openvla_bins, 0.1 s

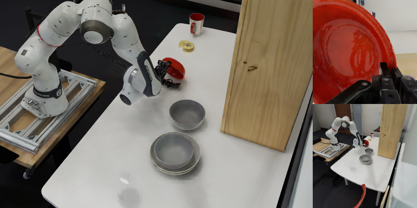R 63 -204 2013, 60 -54 58, 5 -71 -71, 5. Camera 1406, 0 -71 -70

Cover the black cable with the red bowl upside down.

128 130 129 129 129 127 1
